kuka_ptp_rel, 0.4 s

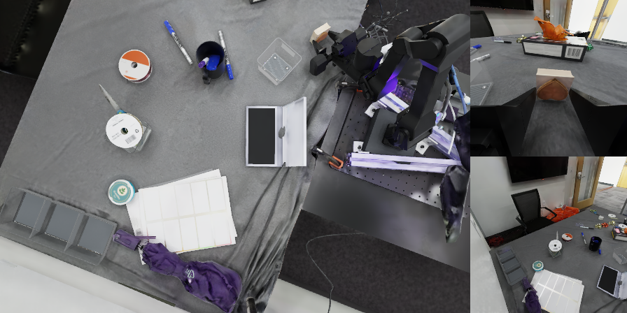R joints -36 124 17 85 0 0, 305 -219 35, 75 -54 -38, -58 -81 0, 49. Camera 410 268 855, 2 -5 -100, -93 -36 0

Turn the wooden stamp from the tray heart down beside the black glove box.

PTP_REL {A1 0.04, A2 1.02, A3 0.34, A4 0.24, A5 -0.01, A6 -0.11}
GRIP(37.8)
